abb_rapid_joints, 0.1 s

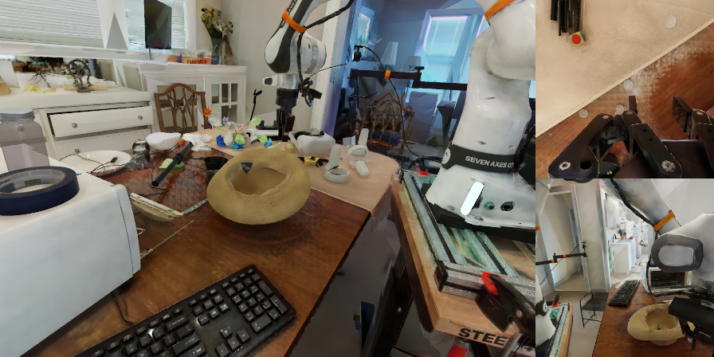R joints 3 27 -29 -125 26 147 -77, 494 -255 152, 0 1 -100, -52 86 1, 44. Camera 285 666 414, 24 -88 -42, -95 -30 7
MoveAbsJ [2.7,27.3,-28.8,-124.9,26.3,147.2,-76.8], vmax, fine, tool0;
g_MoveTo 44.3;

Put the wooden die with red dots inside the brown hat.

MoveAbsJ [-4.8,34.5,-25.3,-117.0,27.0,147.1,-88.5], vmax, fine, tool0;
g_MoveTo 43.9;
